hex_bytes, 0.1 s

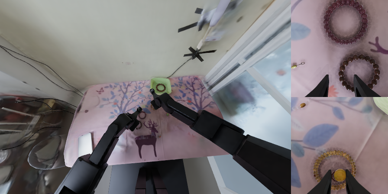R 82 583 266, -14 96 23, 85 -1 53, 19. L -78 585 134, 16 97 20, 75 1 -66, 34. Base. Camera 612, 0 87 50, 100 0 0

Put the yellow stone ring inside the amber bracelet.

7EB7DA82080C7FF7FDFFF7FB800821800800800A84800800800
